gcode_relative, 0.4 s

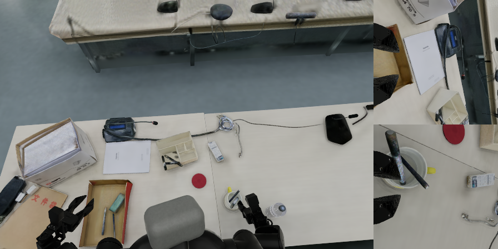R 220 -346 108, 57 5 -82, 21 -97 9, 26. L 277 441 235, 76 -32 -57, -40 -92 -2, 39. Camera 58 -49 1323, 48 -2 -88, -8 -100 -2

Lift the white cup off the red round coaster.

T1 G91 G1 X20.5 Y2.0 Z-29.6 A0.3 B0.2 C0.9 S24.6
T2 G91 G1 X0.0 Y0.0 Z0.0 A0.0 B0.0 C0.0 S38.4
